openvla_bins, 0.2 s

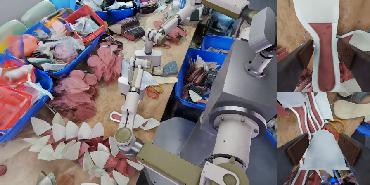R 51 -124 1196, -1 58 82, 100 0 1, 59. L -47 61 1125, -5 67 74, 91 33 -24, 48. Camera 1073, 0 -58 -81

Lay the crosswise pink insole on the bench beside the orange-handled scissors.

128 128 128 128 128 128 98 127 129 127 127 126 128 78
